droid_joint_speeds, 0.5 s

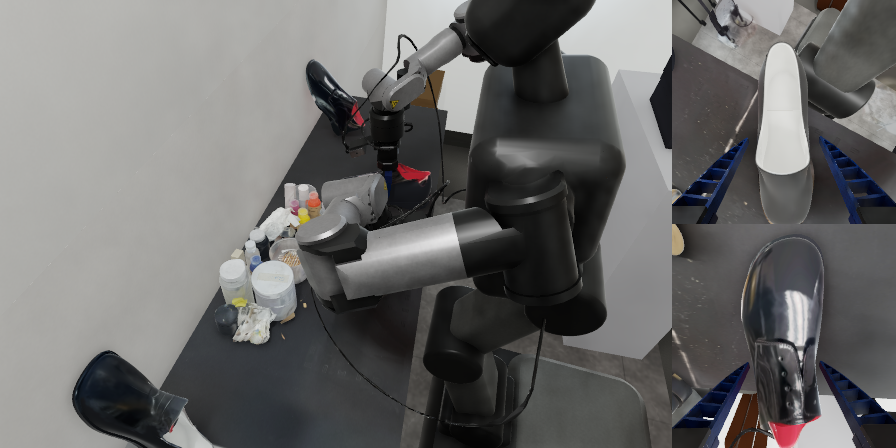R joints -42 -79 58 -111 104 -72 124, 267 -325 63, -8 -1 -100, 17 -99 0, 102. L joints -73 30 -85 -99 -93 -63 -24, 189 -41 54, -34 -21 -92, -55 84 1, 102. Camera 122 687 922, 20 -67 -71, -96 -29 0

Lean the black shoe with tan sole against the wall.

[0.03, 0.05, 0.03, 0.04, 0.06, 0.04, 0.00, 0.01, 0.08, -0.03, 0.01, 0.05, -0.06, -0.01, 0.03, 0.01]
